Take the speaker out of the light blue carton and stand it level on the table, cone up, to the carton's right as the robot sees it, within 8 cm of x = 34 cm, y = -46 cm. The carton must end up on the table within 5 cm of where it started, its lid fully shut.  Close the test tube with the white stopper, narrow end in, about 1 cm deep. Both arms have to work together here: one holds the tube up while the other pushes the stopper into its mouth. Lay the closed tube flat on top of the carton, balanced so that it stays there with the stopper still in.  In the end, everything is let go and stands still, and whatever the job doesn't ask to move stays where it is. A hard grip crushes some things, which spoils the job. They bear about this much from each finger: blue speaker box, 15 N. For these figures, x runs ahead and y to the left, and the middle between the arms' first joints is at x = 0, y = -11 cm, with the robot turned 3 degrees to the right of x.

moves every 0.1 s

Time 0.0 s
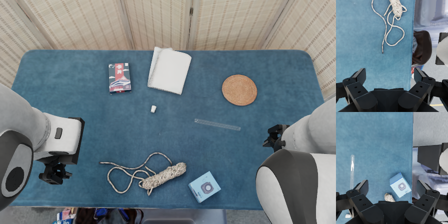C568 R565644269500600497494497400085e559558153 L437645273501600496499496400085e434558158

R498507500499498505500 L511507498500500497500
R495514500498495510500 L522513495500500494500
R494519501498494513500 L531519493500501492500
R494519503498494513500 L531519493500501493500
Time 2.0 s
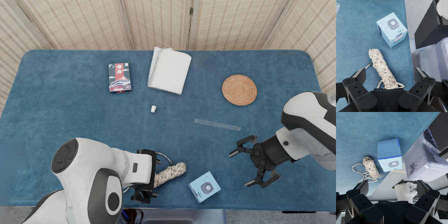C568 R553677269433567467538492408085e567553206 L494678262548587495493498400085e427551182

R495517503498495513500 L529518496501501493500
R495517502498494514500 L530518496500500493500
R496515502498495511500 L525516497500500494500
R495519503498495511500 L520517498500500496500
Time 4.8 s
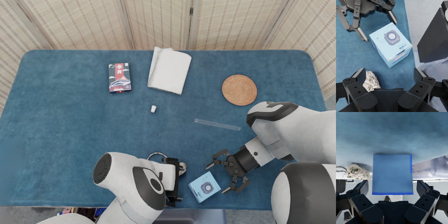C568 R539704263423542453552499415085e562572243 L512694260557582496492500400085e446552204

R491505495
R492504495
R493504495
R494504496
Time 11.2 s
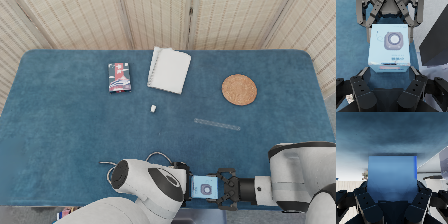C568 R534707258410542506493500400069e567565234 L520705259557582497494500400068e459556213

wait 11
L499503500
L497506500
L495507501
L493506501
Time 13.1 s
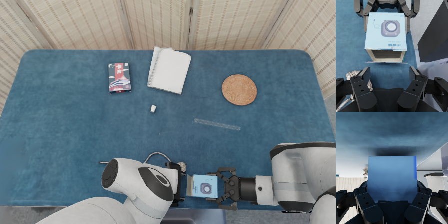C568 R534704259408538507492501400069e568564233 L513703258557582496493500400069e454555211

R502479497501499511500 L485475504
R501480497501499510500 L486477505
R500489498500499506500 L492486504500500500516
R499498498 L498495503500500500516
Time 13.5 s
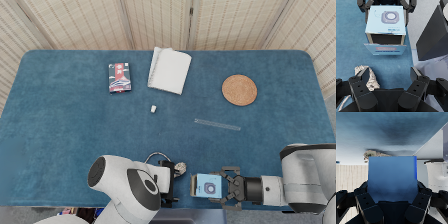C568 R535697259404526508492501400069e571564232 L509696258557582495493499400077e445552204

R499503497 L501500503500500500512
R498503497 L501499504
R498502498 L502498504
R498502498 L501498504
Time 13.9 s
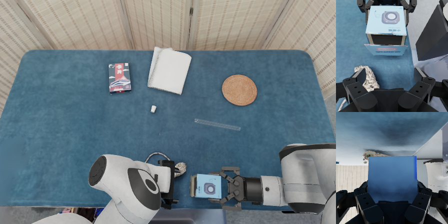C568 R534697258404526507493500400069e571565233 L509696259557582495493499400085e445552204

R499502498 L501499503
hold
hold
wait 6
R500499500 L508495500
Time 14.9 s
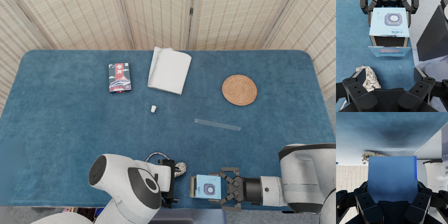C568 R534697258404527507493500400069e570565233 L510696259557582496493500400085e446552204

L517490499
L523486497
R500499500 L522486497
R500498500 L520487498
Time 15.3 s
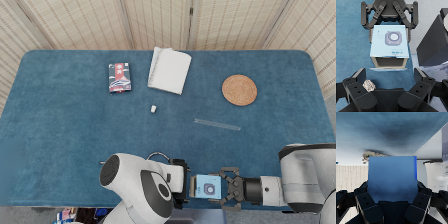C568 R534697258404527507493500400069e571565233 L518691259557582496493500400085e446551203

L520487498
R500498500500500502500 L512491503
R500498499500500503500 L504495508
R501497500 L499497513
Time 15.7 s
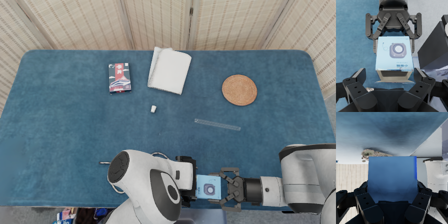C568 R534696258403524507493500400069e571565233 L523687261557582496493500400085e446551202

R502497501 L501498512
R500491501501500504500 L494494509
R500485501501500507500 L486491506
R501481500501501510500 L479485503
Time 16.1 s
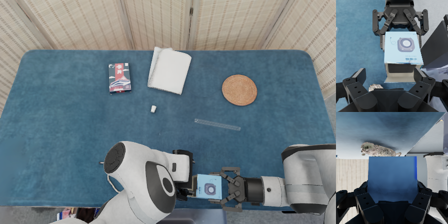C568 R534692258402518507493500400069e572565233 L520685265557582496493500400085e443551201

R502481501501500511500 L477482501
R501481500501500511500 L479484500
R502483501501500510500 L481488500
R501484501501500508500 L487492500
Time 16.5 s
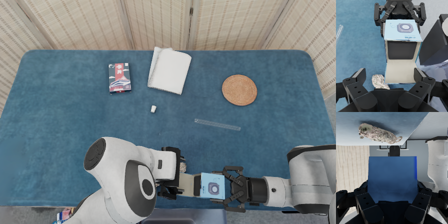C568 R534684258400503508492500400069e575567234 L512679266557582496493500400085e435550195

R501486500501500507500 L490494499
R500491500501499505500 L493496499
R500494500501500504500 L494497499
R501498501 L497498499
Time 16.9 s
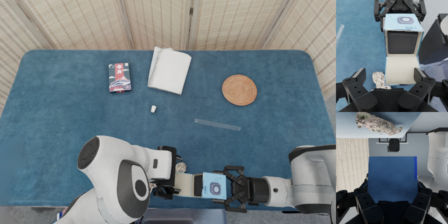C568 R534681258400497507493500400069e576567235 L510677266557582496493500400085e432550192

L498499499
L491489500
L484481501
L482477501
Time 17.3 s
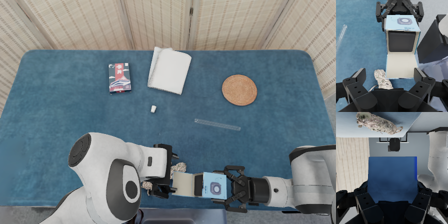C568 R534680258400497508492500400069e576568235 L506672266558582496493500400085e429551187

L484487499
L488494499
L488495500
L490494500
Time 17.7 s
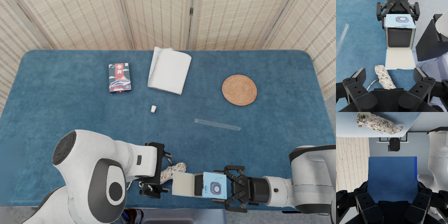C568 R534680258400496508492500400069e576568235 L501669266557582496493500400085e425552182

L492495500
L493497500
L493497500
L492496500
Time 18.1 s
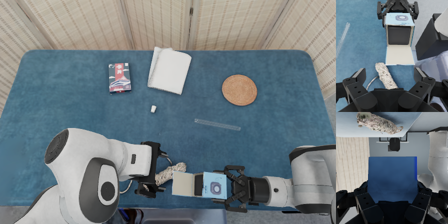C568 R534680258400496508492500400069e576568235 L498667266557582496493500400085e423552179

L493496499
L496498499
Le503500495
Le504500496
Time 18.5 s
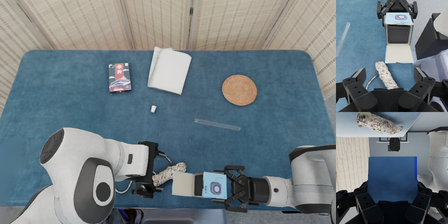C568 R534680258400496508492500400069e576568235 L497667266557582496493500400085e423553177

hold
hold
hold
R500500500477499502500
R500500500453498505500
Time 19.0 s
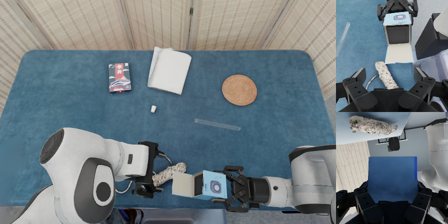C568 R534681258400496508494476403069e576568236 L497667266557582496493500400085e424553177

R500500501446498505500
R500499501446498505500
R500499501445498505500
R500499502444498506500
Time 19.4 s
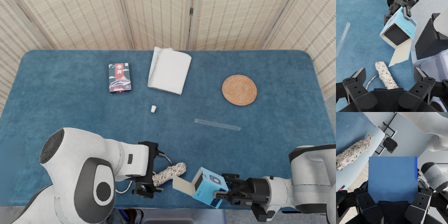C568 R534681257400496507499415448069e575568236 L497667266557582496493500400085e424553177

R500500502443498506500
R500500502442498506500
R500500502442498505500
R500499502441498505500
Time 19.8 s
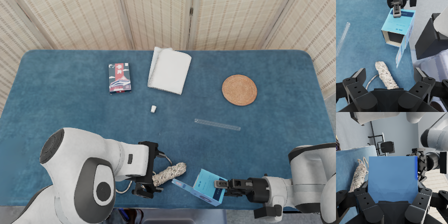C568 R534681257400496507505403524069e574569237 L497667266557582496493500400085e424553177

R500499502440498506500
R500499502439499506500
R500500502438498506500
R500499502438498506500
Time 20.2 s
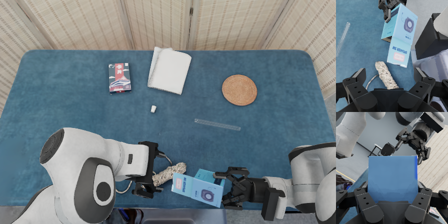C568 R534681257400496507508449586069e573569238 L497667266557582496493500400085e424553177

R510502511458495503500
R522505521479492500500
R519505518494493499500
R518505516497494499500
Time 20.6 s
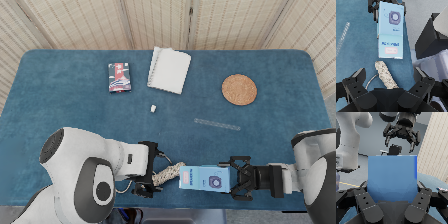C568 R541683264400498499500476597069e573573243 L497667266557582496493500400085e424553177

R519505514496493499500
R528506525496490499500
R520504519498493500500
R517505514497494499500
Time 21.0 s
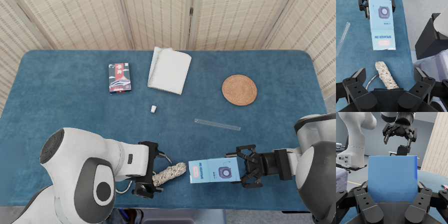C568 R549685272401499488489480597069e575580249 L497667266557582496493500400085e424553177

R520505515496492499500
R528506525496490499500
R520505519497493500500
R517506515497494499500
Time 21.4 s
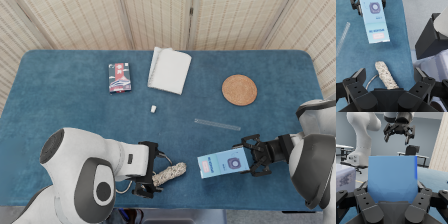C568 R557688279403500478478486596069e578588254 L497667266557582496493500400085e424553177

R520504517496492498500
R528505527496490498500
R520504519497493500500
R519505515497494500500
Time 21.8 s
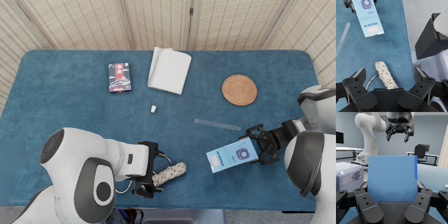C568 R566690287406500467467491594069e582598258 L497667266557582496493500400085e424553177

R522505517496492499500
R528505527496490498500
R519504519497493499500
R518507516498493499500
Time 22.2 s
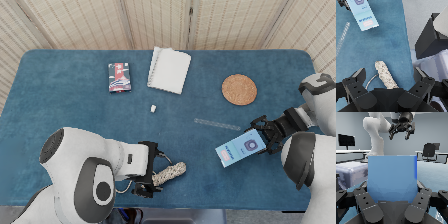C568 R575692295410500457457496590069e587610261 L497667266557582496493500400085e424553177

R521508518497492498500
R523508523497491497500
R509516511501495493500
R496524500506498488500
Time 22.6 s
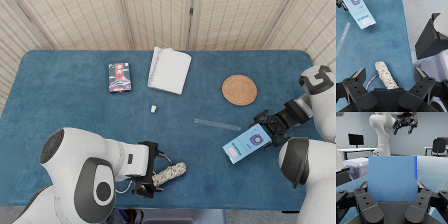C568 R581699301414507450450500586069e589620262 L497667266557582496493500400085e424553177

R486517494508499485500e465465506
R485505494508499485500e461458504
R490494496508500485500
R493491497508501486500
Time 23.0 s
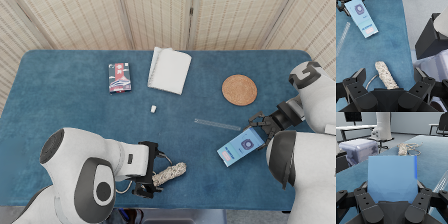C568 R577701299418530451448500586069e576604262 L497667266557582496493500400085e424553177

R496489495508501486500
R495490496509500485500
R493489495509500485500
R493488496508500485500
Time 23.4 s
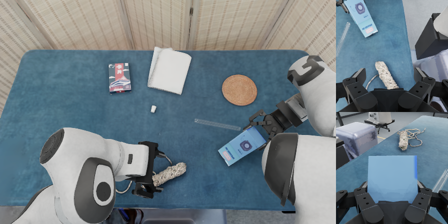C568 R575696298427552456448500586069e566587255 L497667266557582496493500400085e424553177

R494488495508501485500
R493487495508500485500
R495480496507500487500
R498475498506500490500
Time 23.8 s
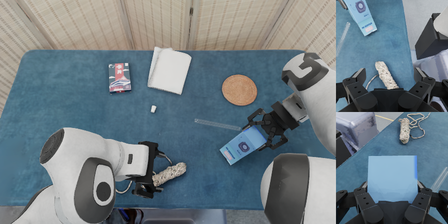C568 R573689297438569462448500585069e559572243 L497667266557582496493500400085e424553177

R500473499503501495500
R499474497
R497476498
R497475499
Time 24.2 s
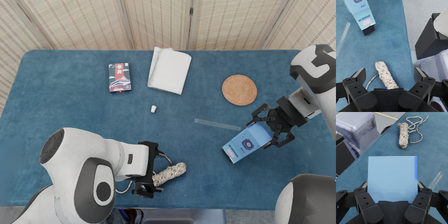C568 R572678296440571464449500586069e559566235 L497667266557582496493500400085e424553177

R497470499
R497467498e496488482
R498479499e495493489
R499494500
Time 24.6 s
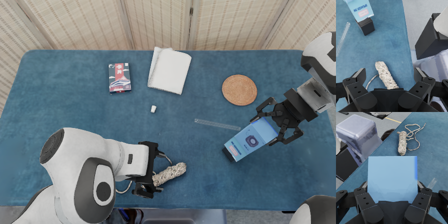C568 R572667296440571464449500586069e559562229 L497667266557582496493500400085e424553177

R500504500
R501503501
R499499502
hold
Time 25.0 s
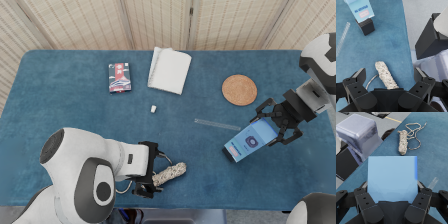C568 R572668296440571464448500586069e559562230 L497667266557582496493500400085e424553177

hold
hold
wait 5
R489500489504502504500 L498505499500500499494
R478500479508503508500 L496509499500500498494
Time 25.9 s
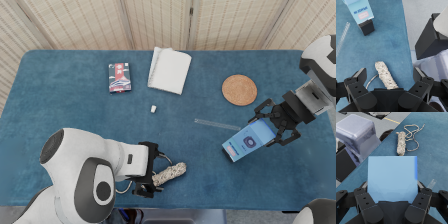C568 R569668294436570467450495586069e560561227 L497668266558581495493499400080e424552178

R482500480507503506500 L496509499
R485501483506503505500 L496509499500499499492
R481501483507502506500 L497510498500499498492
R477502479507503507500 L495512498500500498495
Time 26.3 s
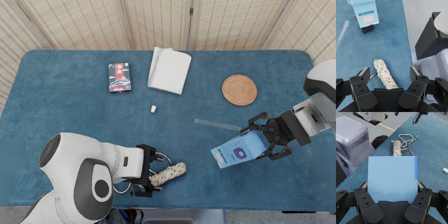C568 R560668285428566477455482587069e565555214 L495672265560580496494499400070e424552180

R480503478508504507500 L495513498500500498490
R479504480509504509500 L495513498500500497490
R479506481507503508500 L495514498500500497494
R480510480507503507500 L494515498500500497489
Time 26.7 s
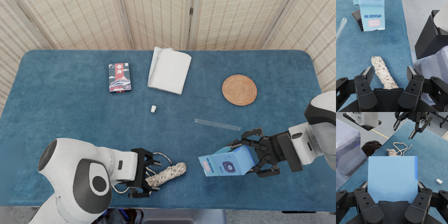C568 R552670276420559487462468587069e571552201 L492677264563578495493499400060e426551185

R480510482509503507500 L495514498500500497489
R479511480508503507500 L494515497500500498489
R480513480507503507500 L494515497500500498485
R481514482508503508500 L494515498500500497489
